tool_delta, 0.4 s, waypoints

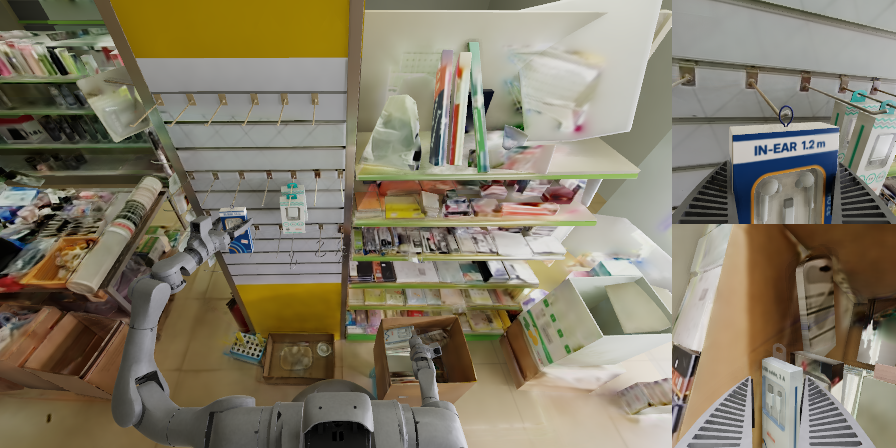R 408 1475 627, 15 71 69, 23 65 -73, 52. L -366 770 775, 30 25 92, 95 -10 -28, 102. Camera 2311, 0 72 70, 100 0 0

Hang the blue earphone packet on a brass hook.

R500500500500500500502 L500497507500500500494
